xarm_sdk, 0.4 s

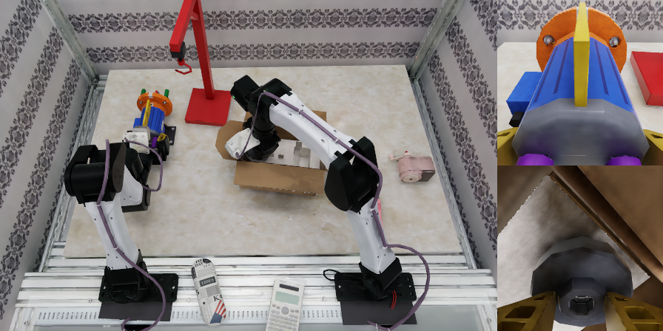R 355 -11 133, 11 9 -99, 80 58 14, 32. L 440 326 61, 98 -2 -19, -2 -100 1, 72. Camera -169 3 956, 49 2 -87, 0 -100 -2
right.set_servo_cartesian([355.1, -10.7, 132.8, 171.8, -0.2, 126.2])
right.set_gripper_position(289)
left.set_servo_cartesian([440.1, 326.4, 61.3, 178.1, -79.0, 0.8])
left.set_gripper_position(658)

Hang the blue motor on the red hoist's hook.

right.set_servo_cartesian([352.4, -14.3, 131.3, 173.1, 0.1, 126.2])
right.set_gripper_position(0)
left.set_gripper_position(287)
